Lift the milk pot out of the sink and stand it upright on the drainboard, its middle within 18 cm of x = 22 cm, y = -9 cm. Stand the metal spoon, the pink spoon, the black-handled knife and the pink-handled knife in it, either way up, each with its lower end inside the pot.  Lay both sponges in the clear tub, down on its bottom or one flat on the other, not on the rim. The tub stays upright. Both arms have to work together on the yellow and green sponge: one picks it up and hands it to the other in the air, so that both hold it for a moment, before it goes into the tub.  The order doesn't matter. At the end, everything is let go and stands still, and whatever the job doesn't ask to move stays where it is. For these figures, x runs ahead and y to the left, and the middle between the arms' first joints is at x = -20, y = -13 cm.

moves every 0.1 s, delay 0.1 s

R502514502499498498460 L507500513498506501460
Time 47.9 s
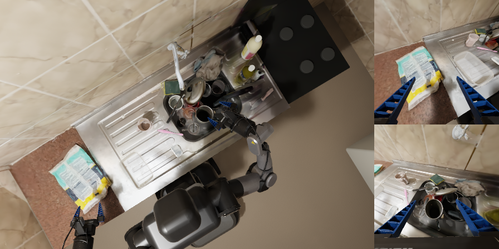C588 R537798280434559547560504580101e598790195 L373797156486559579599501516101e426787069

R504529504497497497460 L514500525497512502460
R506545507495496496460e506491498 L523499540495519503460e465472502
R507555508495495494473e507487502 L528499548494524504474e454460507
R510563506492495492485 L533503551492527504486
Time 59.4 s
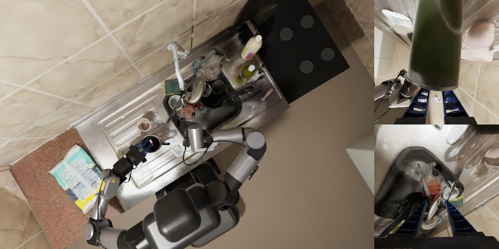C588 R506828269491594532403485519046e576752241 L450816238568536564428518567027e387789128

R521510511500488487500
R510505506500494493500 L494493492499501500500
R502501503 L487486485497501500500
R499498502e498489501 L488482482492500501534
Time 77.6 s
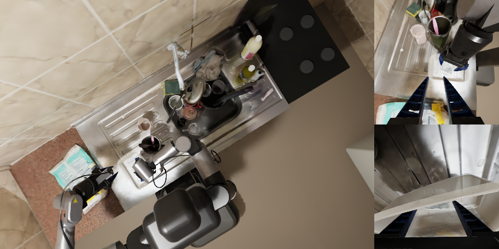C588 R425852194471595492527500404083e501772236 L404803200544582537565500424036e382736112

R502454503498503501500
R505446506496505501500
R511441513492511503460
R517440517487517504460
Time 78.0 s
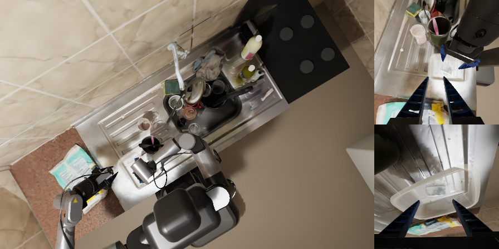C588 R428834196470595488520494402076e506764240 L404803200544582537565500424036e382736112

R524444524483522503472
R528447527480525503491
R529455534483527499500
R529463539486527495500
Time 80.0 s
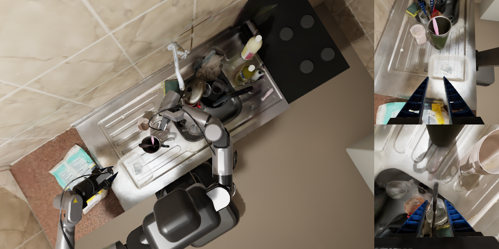C588 R475838276494599486408499538042e533752251 L404803200544582537565500424036e382736112

hold
hold
R498508497500501500500
R498516496500503500500
R498524494500503500500
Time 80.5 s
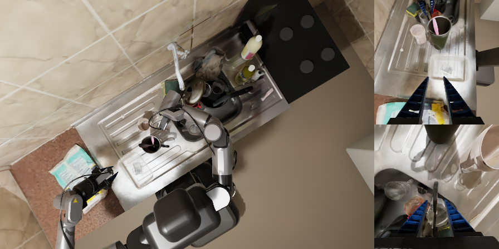C588 R475841276493599486409499541042e533754251 L404803200544582537565500424036e382736112

R498528493500503500500
R499527493499502499500
R499524494499502499500
R499517497
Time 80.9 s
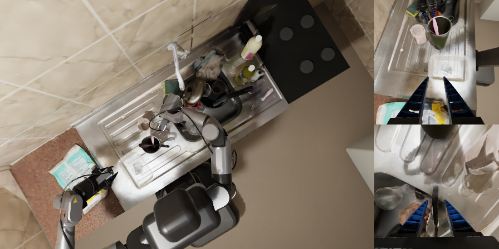C588 R474851274493599486411500545042e531759250 L404803200544582537565500424036e382736112

R501511498
R501505500500500500460
R500502500500500500460
R500501500500500500473
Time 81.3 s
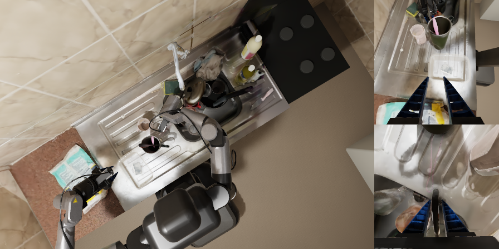C588 R474855273493599486411500546022e531761250 L404803200544582537565500424036e382736112

R500500500500500500482
R500500500500500500482
R500500500500500500482
R501494498
R502488496
R503477496
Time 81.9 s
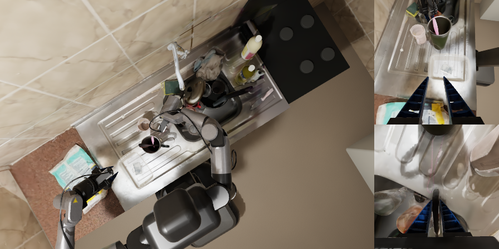C588 R474854272493599485411500546018e532760250 L404803200544582537565500424036e382736112

R502470496
R500468497
R499469498
R499481500
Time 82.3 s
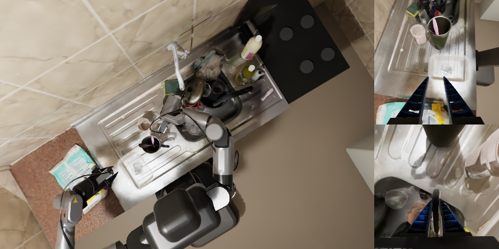C588 R476845270493599485411501546018e535755251 L404803200544582537565500424036e382736112

R498492501
R499498500
R499498500
R499498500
R499498500
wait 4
R495487494500504502490
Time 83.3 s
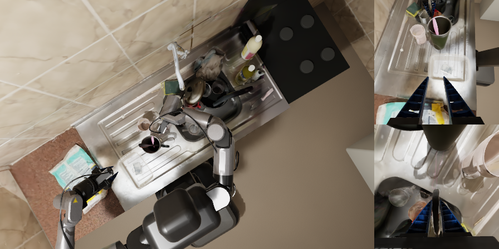C588 R475840270493599486411500546018e537752251 L404803200544582537565500424036e382736112

R490475488499507505490
R482461482498510508490
R479453479498513509490
R476446476497512511490
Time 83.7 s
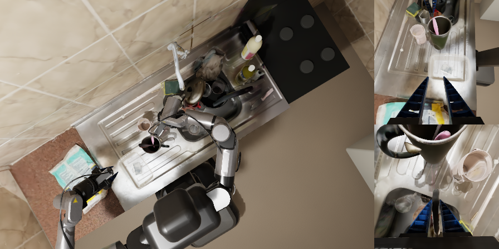C588 R470829264483597485419495558018e541747251 L404803200544582537565500424036e382736112

R476443474495512512490
R477442474492510513490
R478441473491508514490
R480442474489506515490
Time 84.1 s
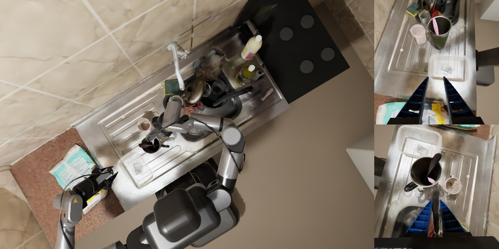C588 R460805253464591479431489572018e548739249 L404803200544582537565500424036e382736112

R480443473487504516490e515501498
R481449475486505517490e517507498
R483456474484505518490
R486467477484505520490
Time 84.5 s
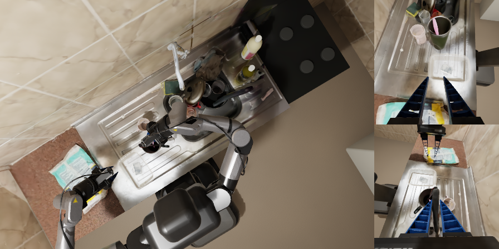C588 R451781241441573466440488579018e555739248 L404803200544582537565500424036e382736112

R487474479484505521490
R489480480482505521490
R488481480482506521490
R491491482483505518490
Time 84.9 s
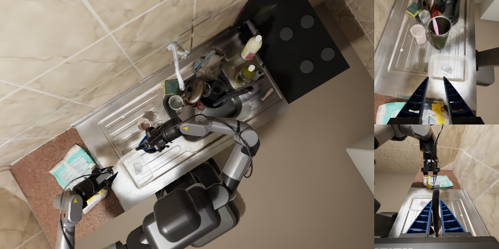C588 R445768232419540457450490586018e564746246 L404803200544582537565500424036e382736112

R493498483485504517490e512543496
R495515488488503512490e508548495
R499528491491502509490
R502544496494502504490
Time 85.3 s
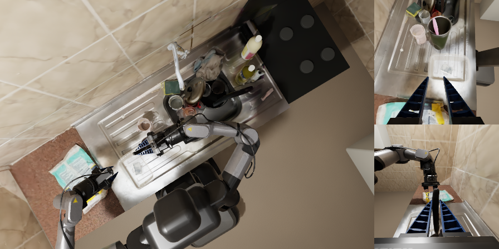C588 R442767227411515457455494589018e569759245 L404803200544582537565500424036e382736112

R504555499496501500490
R505558501
R505558501
R504549501
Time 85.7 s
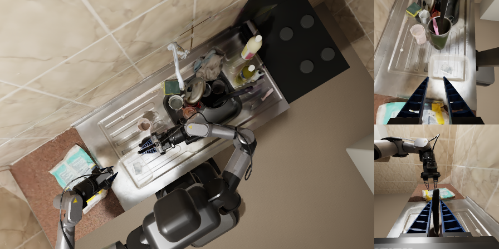C588 R443789226410509457457496590018e570776240 L404803200544582537565500424036e382736112

R503542501e497530486
R503529500e498523489
R502518500
R501509501500500500517
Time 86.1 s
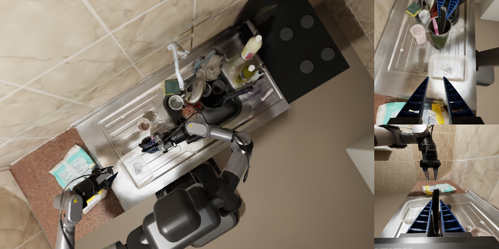C588 R444803226410509457457497590018e569786236 L404803200544582537565500424036e382736112

R500504500500500500517
R500502500500500500512
hold
hold
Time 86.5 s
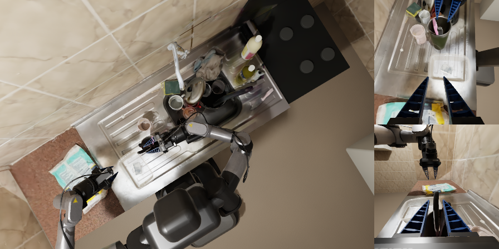C588 R444805227410509457457497590033e569787235 L404803200544582537565500424036e382736112

hold
hold
R511497506500500499500
R522494513501501498500
R530496526506503493540
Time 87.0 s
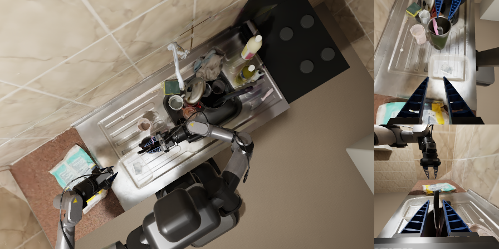C588 R447805228410510457457497590033e571785235 L404803200544582537565500424036e382736112

R534500532509503489540
R532506541514505485528
R529511546517506481509
R527513548519506479500
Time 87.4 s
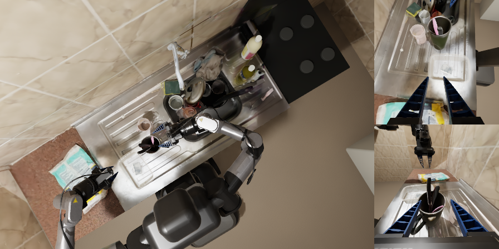C588 R459806241411528464461493592073e579773236 L404803200544582537565500424036e382736112

R526514549520507479500e502466505
R523514549519507479500e497474505
R520513546518507479500
R509511545518508479500
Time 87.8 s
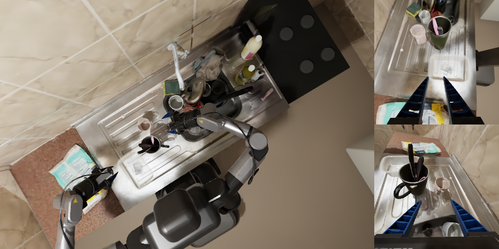C588 R470814261423562485466480592075e580758239 L404803200544582537565500424036e382736112

R499510542518509480500
R485510537517510480500
R478511533516511480500
R477512532515514483500
